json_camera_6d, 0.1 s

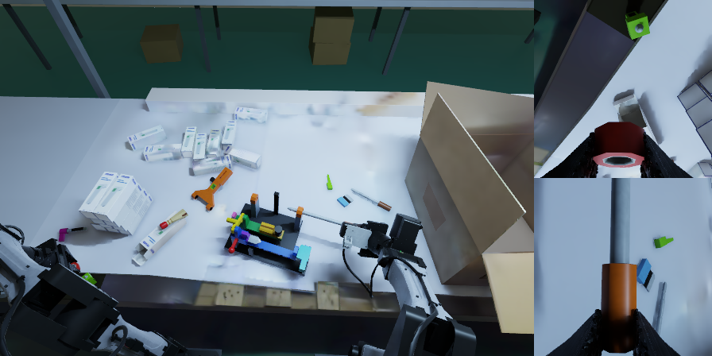R 274 155 839, -27 -20 94, 23 -96 -14, 20. L -505 234 711, 11 42 90, -51 -75 41, 27. Camera 872, -1 -62 -78
{"right": {"position": [0.274, 0.155, 0.839], "rotation": [-0.936, -0.176, -0.305, 0.227, -0.964, -0.139], "gripper": 0.020}, "left": {"position": [-0.505, 0.234, 0.711], "rotation": [-0.853, 0.505, -0.129, -0.509, -0.754, 0.414], "gripper": 0.027}}

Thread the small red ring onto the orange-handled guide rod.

{"right": {"position": [0.274, 0.155, 0.839], "rotation": [-0.936, -0.175, -0.306, 0.226, -0.964, -0.140], "gripper": 0.000}, "left": {"position": [-0.489, 0.253, 0.695], "rotation": [-0.925, 0.343, -0.161, -0.377, -0.799, 0.468], "gripper": 0.000}}
